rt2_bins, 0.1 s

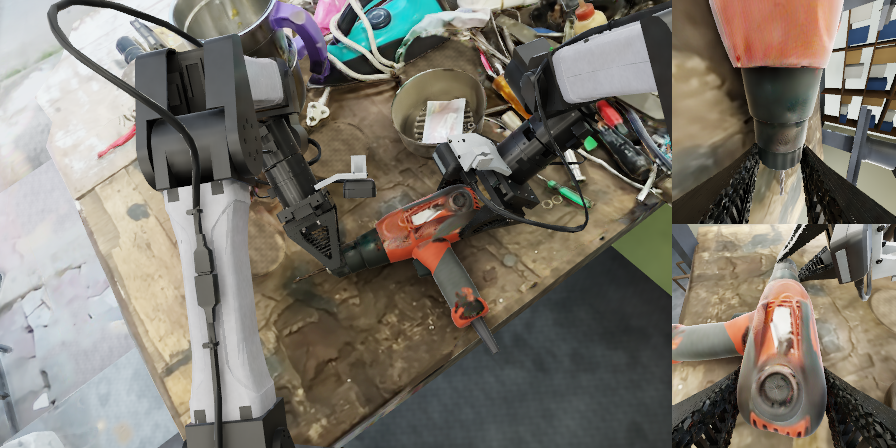R 346 56 42, -33 72 -61, 91 41 0, 69. L 282 218 33, -69 -41 -59, -57 -19 80, 39. Camera -9 41 677, 46 24 -86, 10 -97 -22

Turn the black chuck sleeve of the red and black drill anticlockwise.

0 128 127 127 126 129 127 103 128 128 128 128 128 128 188
